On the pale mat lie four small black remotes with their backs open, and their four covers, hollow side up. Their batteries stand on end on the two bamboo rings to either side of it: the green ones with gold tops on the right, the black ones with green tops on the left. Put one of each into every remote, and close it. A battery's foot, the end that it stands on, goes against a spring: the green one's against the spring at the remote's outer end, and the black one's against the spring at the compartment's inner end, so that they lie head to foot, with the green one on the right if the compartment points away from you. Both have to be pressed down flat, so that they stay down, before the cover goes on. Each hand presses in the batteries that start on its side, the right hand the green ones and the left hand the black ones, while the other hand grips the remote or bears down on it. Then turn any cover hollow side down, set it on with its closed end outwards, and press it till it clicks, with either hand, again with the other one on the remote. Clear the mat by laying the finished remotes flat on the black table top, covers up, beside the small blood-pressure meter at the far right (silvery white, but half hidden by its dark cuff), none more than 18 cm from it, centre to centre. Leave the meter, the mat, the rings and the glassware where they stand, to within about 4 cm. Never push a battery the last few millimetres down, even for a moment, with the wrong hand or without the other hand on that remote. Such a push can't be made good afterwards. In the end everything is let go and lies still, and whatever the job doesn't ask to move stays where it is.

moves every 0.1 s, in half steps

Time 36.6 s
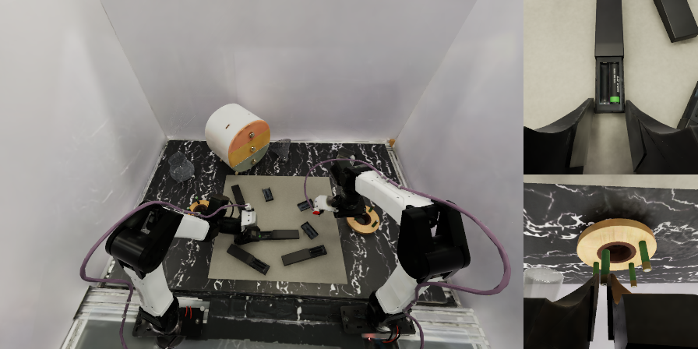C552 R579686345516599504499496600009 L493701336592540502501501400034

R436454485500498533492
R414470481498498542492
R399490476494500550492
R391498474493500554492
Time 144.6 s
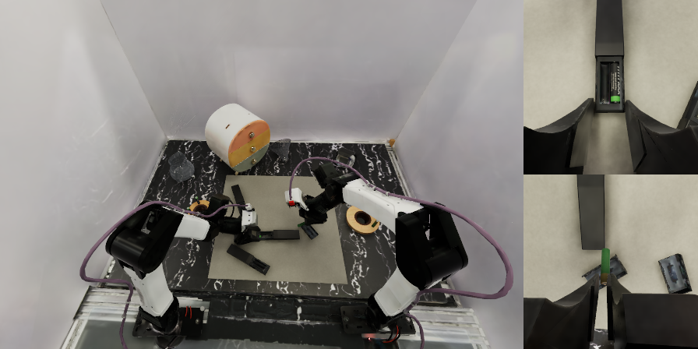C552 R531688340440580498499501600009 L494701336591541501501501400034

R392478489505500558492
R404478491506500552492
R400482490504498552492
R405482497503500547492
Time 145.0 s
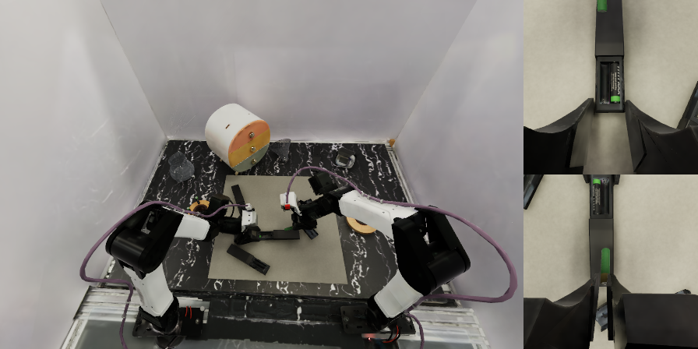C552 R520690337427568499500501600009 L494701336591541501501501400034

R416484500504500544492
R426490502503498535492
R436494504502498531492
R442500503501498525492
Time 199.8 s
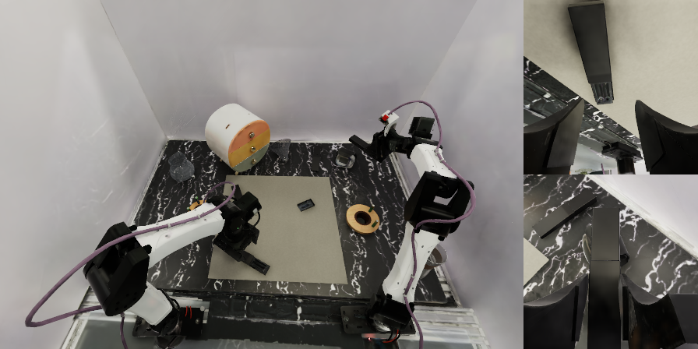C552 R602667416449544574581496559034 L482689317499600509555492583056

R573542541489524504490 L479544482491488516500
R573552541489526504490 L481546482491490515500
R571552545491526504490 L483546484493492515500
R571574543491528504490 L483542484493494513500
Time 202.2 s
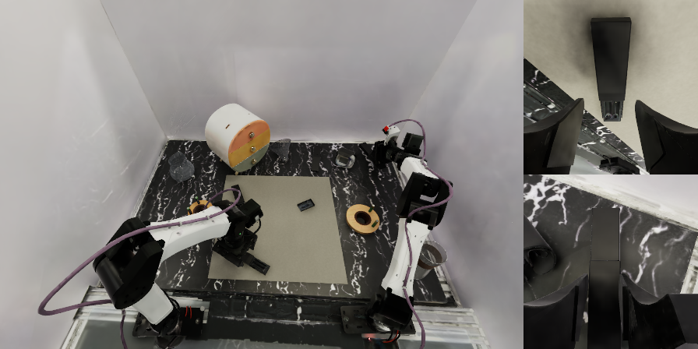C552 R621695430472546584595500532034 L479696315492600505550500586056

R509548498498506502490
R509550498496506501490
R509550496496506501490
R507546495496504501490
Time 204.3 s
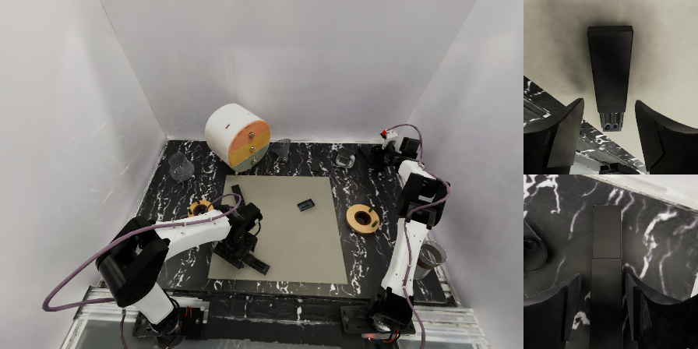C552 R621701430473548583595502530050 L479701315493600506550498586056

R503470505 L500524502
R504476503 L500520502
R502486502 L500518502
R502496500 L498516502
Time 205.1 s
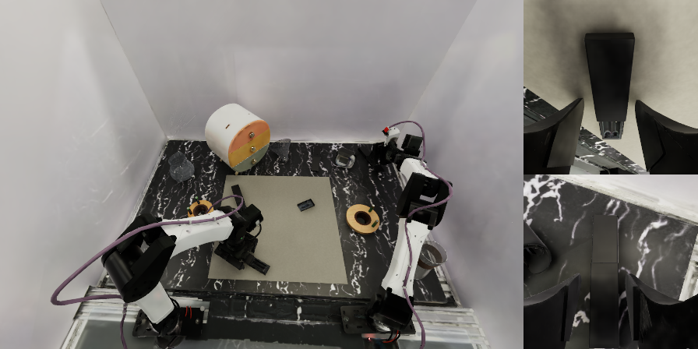C552 R621696430473547584595500530050 L480703315492600505550500586056

R498506500 L502496502502498498500
R498506500 L501490504503498496500
R498504500 L502492502
R498504500 L500496500500498498500
R498504500 L500496500500500498462
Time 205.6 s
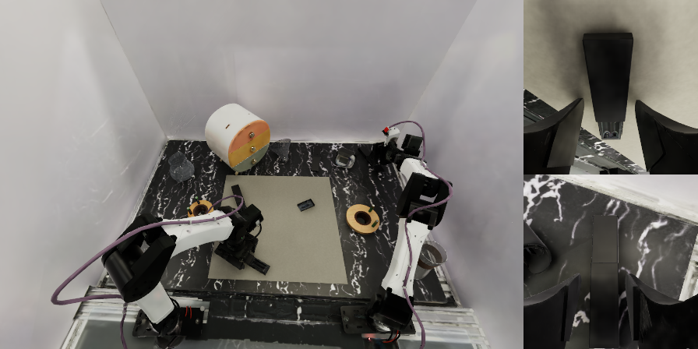C552 R621696430473547584595500530050 L480704315492600506550499586051

R498506500 L500496500500498498462
R498504500 L500496500500498498473
R498504500 L500496500500500498485
R500504500 L500496500500500498485
R500504500 L500496500500500500485
R498504500 L500496500
R498504500 L500496500
R500504500 L500496500
R498504500 L500496500
R500504500 L500496500
L500496500
L502496500
L502496500
L502496500
L502496502
R498504500 L502496502
L502496502
L502496502
R501498496 L505486505503500496490
R504492493 L510476510505500495490
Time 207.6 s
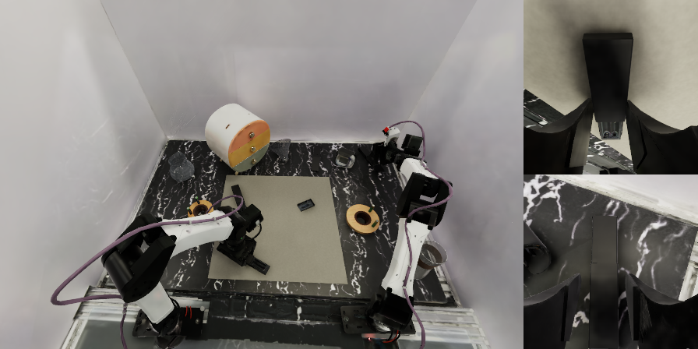C552 R621696430473547584595500530050 L480703315493600506551499586034

R505474487 L509466508
R506458479 L507458507
R496446460498496500500 L507452505500504500490
R484434446498490500500 L507452504500508502490
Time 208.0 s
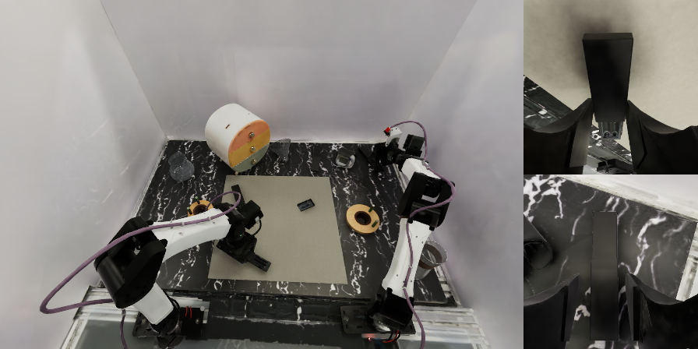C552 R622695427473548584595501530050 L481697317495600508551496586034

R465438430500482498500 L508462502498518502490
R452448423500474498500 L508474502497524504490
R452468431500474498500 L506484501497524504490
R452482433501472496506 L511490504499530504490
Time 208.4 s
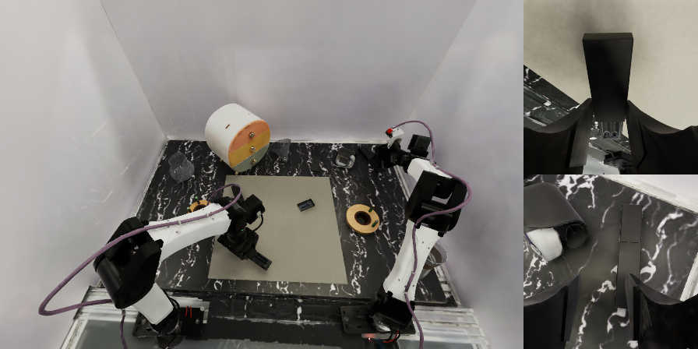C552 R616688418466548581592501538051 L482693317495600509558496581034

R449492429500472498506 L515498505499536504490
R448496424500472498500 L515504505499538504490
R446486424502470498500 L517510505499542504490
R445480426505468497500 L519512506499544506490
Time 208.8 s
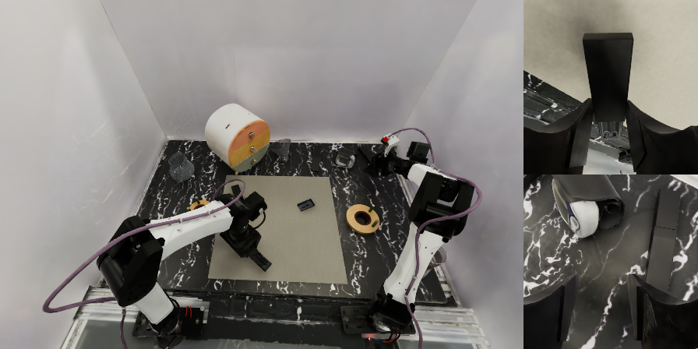C552 R608689407457549576587502549056 L483692318496599510570496571034

R445480426505470497500 L521512508499542504490
R440486421502468498500 L524510511499544504490
R437492416498468500500 L523510509499544504490
R437496418498468502500 L525510509499544504490
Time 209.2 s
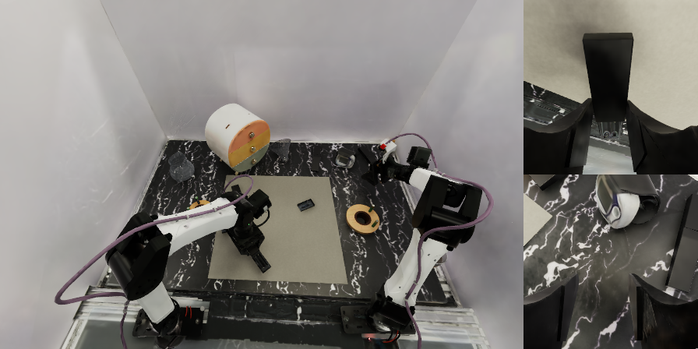C552 R602687397448548571580499560056 L486692320497599510582497557034

R434500413496468501500 L525510507499544504490
R430500409496466501500 L525512509500546502490
R432500413495468503500 L523512509500544502490
R430500411495466503500 L523512509500544502490
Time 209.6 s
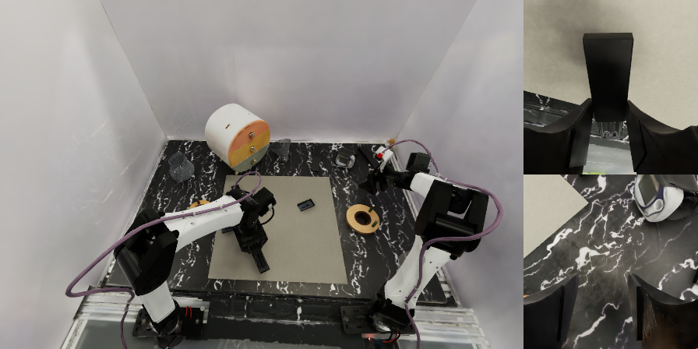C552 R595687386441549564573497569056 L488692321498599511592497540034

R429500406495466505500 L527512509502546502490
R428504408493466505500 L529510510502544502490
R423504403493466505500 L529510510502544502490
R421502403493466507500 L528512512500544502490
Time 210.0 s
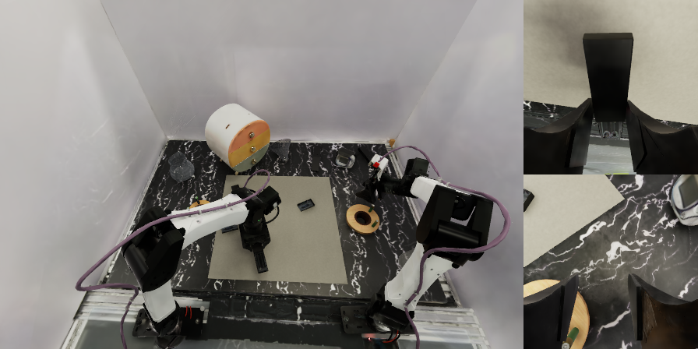C552 R588686375434551556563496578056 L490692322500599512598498521034

R423502403493468507500 L526512511500542502490
R424500401493466507500 L527512509500544502490
R424500399493466507500 L525512507500546502490
R426502402492468509500 L525512507500544502490
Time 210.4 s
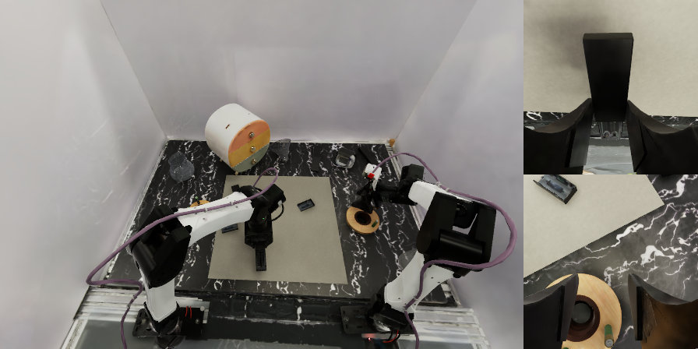C552 R582686366429552548553495584056 L493692324501599512600498505034

R424502399490468510500 L527512509500544502490
R423502397490468510500 L527514509500544502490
R428500400490468510500 L525514507500542502490
R425500395488468510500 L527514507500546502490
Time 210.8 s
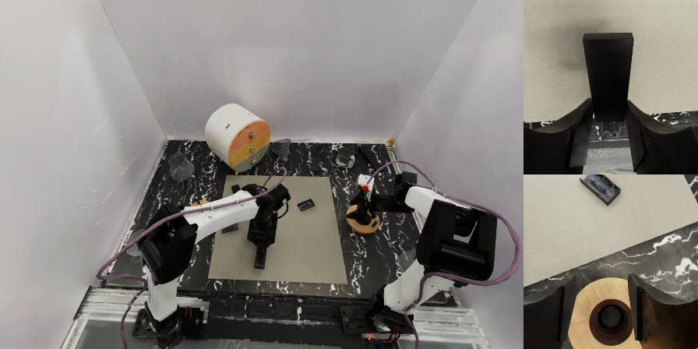C552 R573686353423553536540495592056 L495692326503599512599499484034

R425498395488468510500 L529514508500550502490
R435498408488474510500 L527512507500542502490
R441498415488476510500 L527514507500546502490
R450498423488480510500 L527514507500552502490
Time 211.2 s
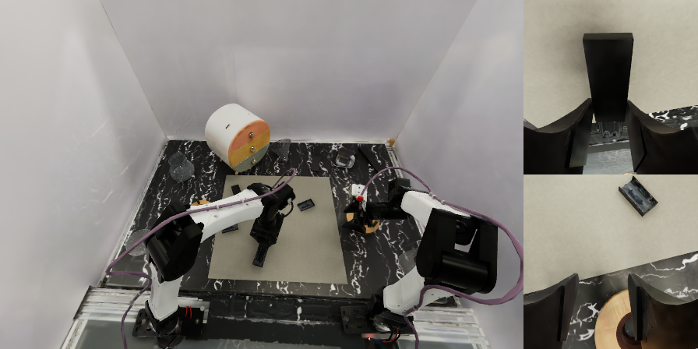C552 R566686344420553527529495596056 L498692327505599512593499464034

R459500437488486510500 L533514511500558502490
R467500449486490511500 L535514511500562502490
R477498463487494512500 L535514511499562504490
R480498467487496512500 L533514511499564504490
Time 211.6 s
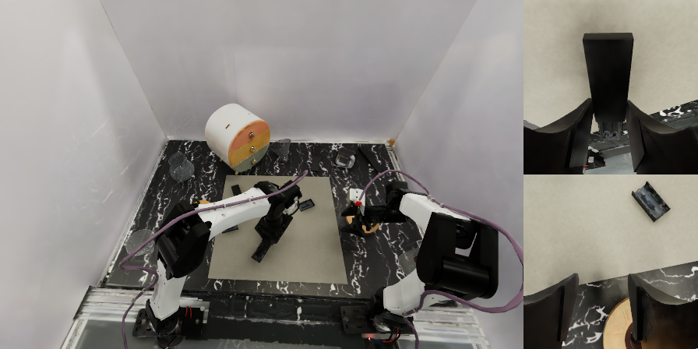C552 R564686341419553524525494597056 L502692330508599511581500441034

R480498469486496511500 L533516511499564504490
R480498469486496511500 L531516508500564502490
R481500472486496509500 L531516506500564502490
R484500476488498508500 L533516507500564502490
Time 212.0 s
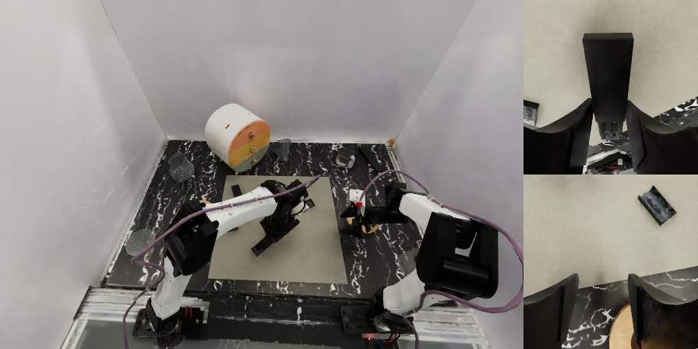C552 R563685339417552522524497597056 L505692331509599509564501423034

R491502484491498504500 L535516509500564502490
R496504489495500503500 L537516509500564502490
R499504496 L533518509497564504490
R500504500 L533518509497564504490
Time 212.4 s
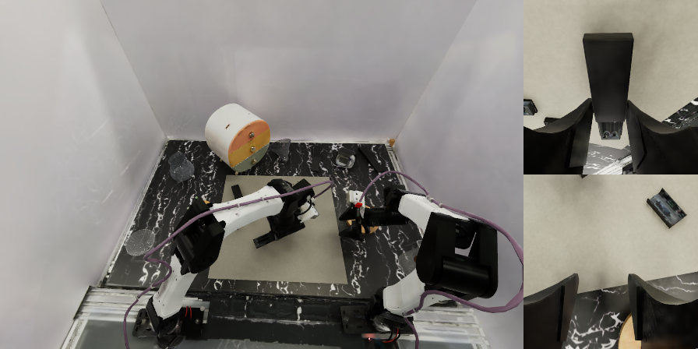C552 R561685336416550519523501597056 L510692334511599507536503407034

R502502502 L533520507497562504490
R503502505 L532522504497560504490
R503502505 L526526501498552502490
R503502505 L525532499498544502490
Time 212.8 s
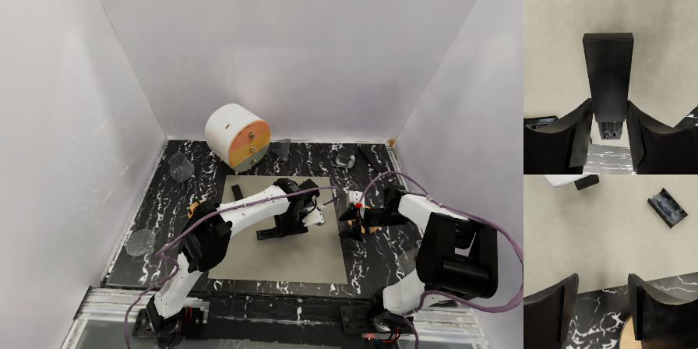C552 R561686336416550519523501597056 L513693335511599504512503401034

R503500505 L517538495496530501490
R503500505 L513544494496520501490
R502500502 L512546492496512501490
L510546492496508501490
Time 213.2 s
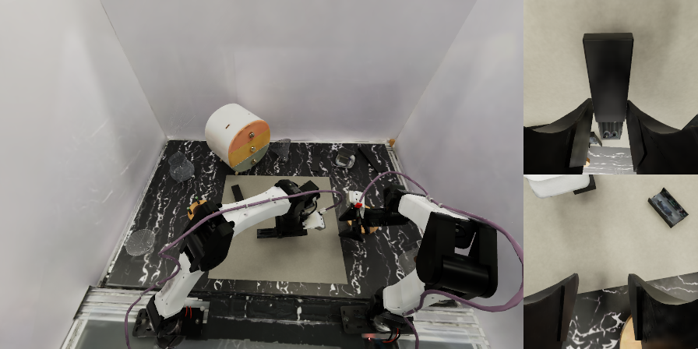C552 R561686336416550519523502597056 L513695336510599503503503400034

L510550492496506501490
L510552492496506501490
L512550492496504501490
L512548492
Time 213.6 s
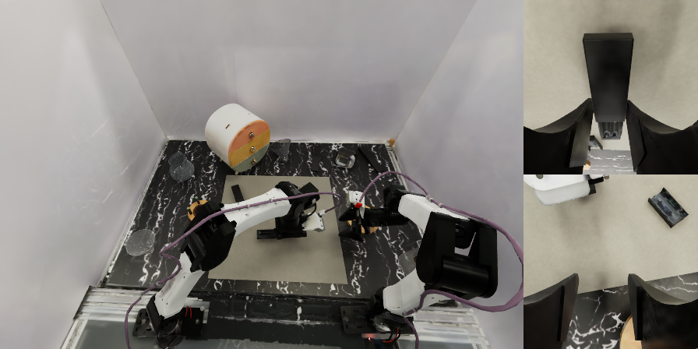C552 R561686336416550519523502597056 L513697336510600503502502400034

L512544492
L512540490
L510538490
L510536490
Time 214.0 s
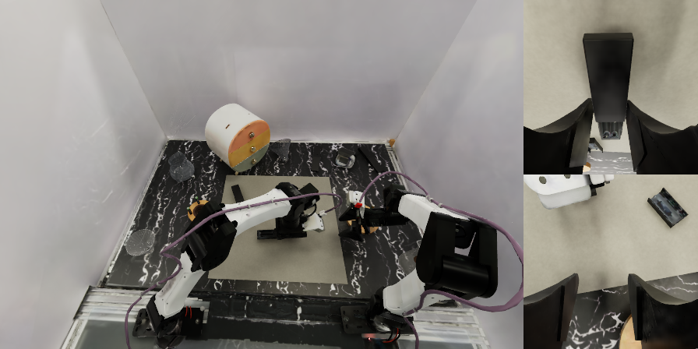C552 R561686336416550519523501597056 L513698336510599503502503400034

L510536490
L510536490
L508532491
L505522493
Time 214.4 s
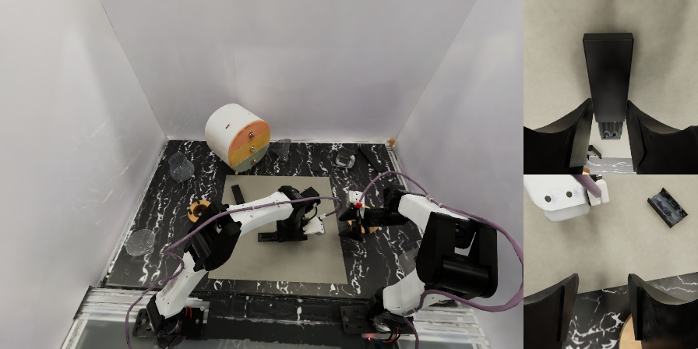C552 R561686336416550519523501597056 L514703334509600501501501400034

L504506499
L504496503
L502494502
L500494502
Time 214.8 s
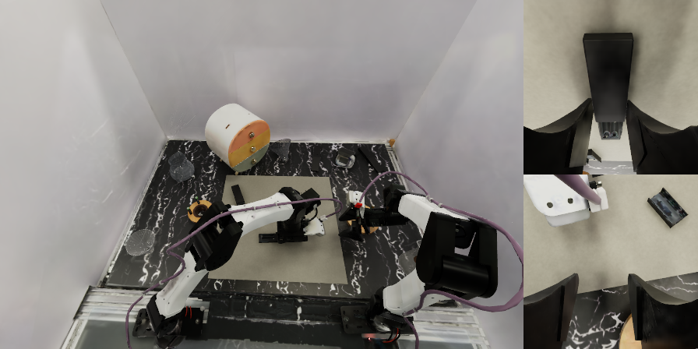C552 R561686336416550519523501597056 L514703334509600501501500400034

L500494502
L500494502
L500494502
L500494502
L500494502
L500494502
L500494502
L500480502500500498523
L500464500500500498523
L500464502500500500521
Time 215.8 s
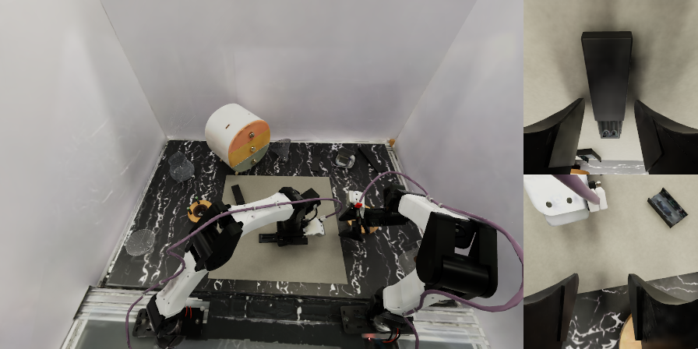C552 R561686336416550519523501597056 L514703334509600500501500400055

L502464502
L502470502
L500480500
L498482500
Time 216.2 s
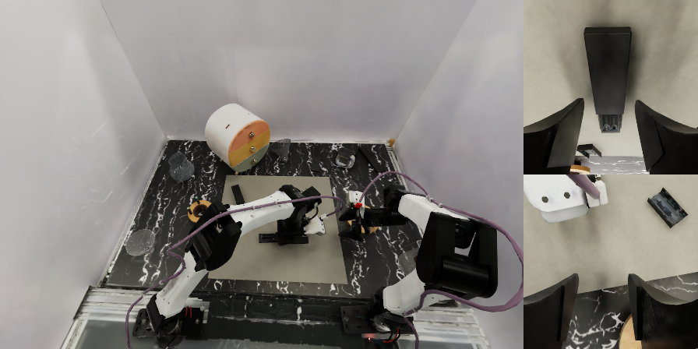C552 R561686336416550519523501597056 L514701334508600500501500400056

L500482502
L502482502
L504484503
L503478505
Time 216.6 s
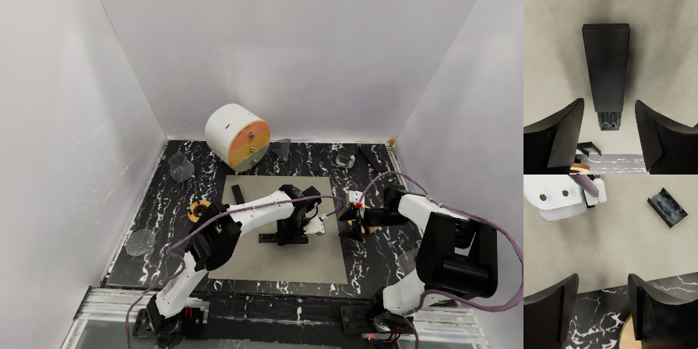C552 R561686336416550519523501597056 L514701334508600499501499400056

L503474505
L488464510
L475460513
R498500502 L447460520499498504500
